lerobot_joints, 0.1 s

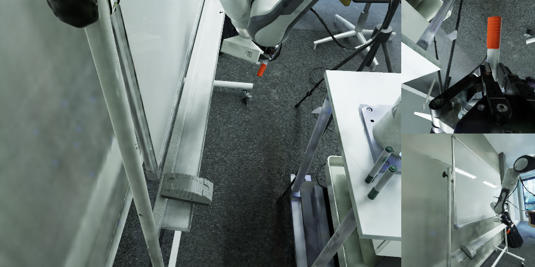R joints 23 22 -45 -133 -17 132 115, 378 -263 151, -41 -34 -84, 79 -60 -14, 17. Camera 513 692 846, 6 -65 -76, -100 -9 0
{"j1.pos": 23.0, "j2.pos": 22.4, "j3.pos": -45.3, "j4.pos": -133.2, "j5.pos": -16.5, "j6.pos": 131.6, "j7.pos": 115.3, "grip.pos": 20}

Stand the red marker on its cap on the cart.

{"j1.pos": 28.6, "j2.pos": 19.8, "j3.pos": -49.2, "j4.pos": -135.0, "j5.pos": -21.7, "j6.pos": 122.8, "j7.pos": 124.5, "grip.pos": 0}
